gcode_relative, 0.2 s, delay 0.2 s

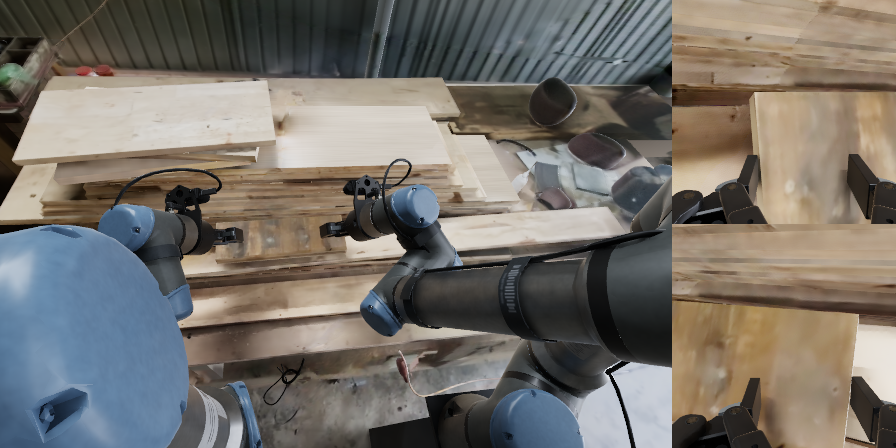R 459 -61 164, 38 37 -85, 22 -93 -30, 62. L 452 205 161, 44 -29 -85, -5 -95 30, 62. Camera 25 43 849, 55 -13 -82, -10 -99 9

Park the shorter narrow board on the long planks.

T1 G91 G1 X-2.4 Y-6.7 Z-10.0 A0.0 B0.0 C-0.5 S61.6
T2 G91 G1 X-1.3 Y-6.8 Z-9.4 A0.0 B0.0 C0.0 S61.6
